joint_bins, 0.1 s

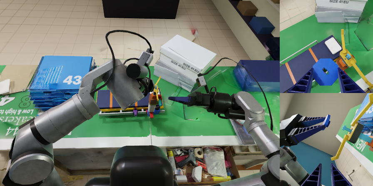R joints 62 -117 -71 -92 -24 -71 56, 374 -169 366, 19 98 5, 47 -5 -88, 17. L joints 14 173 69 -74 130 65 59, 435 -55 401, 66 -31 -69, -49 -87 -7, 42. Camera -5 -1 922, 59 -6 -81, -4 -100 4

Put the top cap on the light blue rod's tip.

128 128 128 128 128 128 128 43 135 129 134 130 130 121 138 0
